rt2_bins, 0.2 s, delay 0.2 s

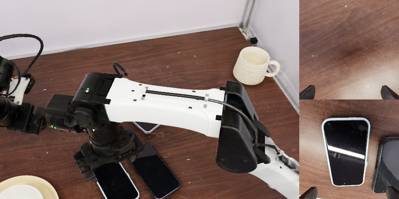R 209 16 81, -4 -3 -100, 33 -94 1, 92. L 382 214 88, 38 -18 -91, -42 -91 0, 92. Camera -124 2 705, 63 -14 -76, -22 -98 0

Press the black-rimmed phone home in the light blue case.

0 128 128 127 129 128 128 1 128 128 128 128 128 128 1
